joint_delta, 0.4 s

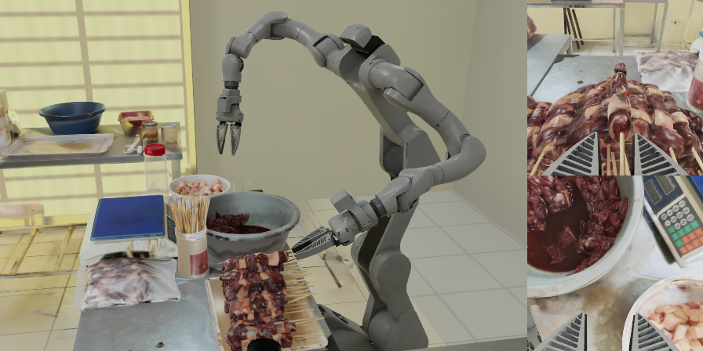R joints 98 -68 -152 -125 85 -58 18, 425 -245 272, 15 22 -96, 81 -59 -1, 42. L joints 98 22 -41 -126 -29 27 -29, 417 442 178, 87 -15 -47, -17 -99 0, 29. Camera 968 1692 905, -32 -88 -34, -94 34 0

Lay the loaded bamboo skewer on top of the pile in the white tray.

R500500500500500500500501 L587457406420452514461501
